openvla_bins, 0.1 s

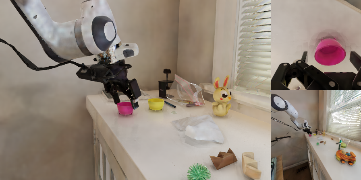R -29 53 786, 25 87 42, -70 -13 70, 87. Camera 238, 0 -98 -20

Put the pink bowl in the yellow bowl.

128 128 128 128 128 128 253
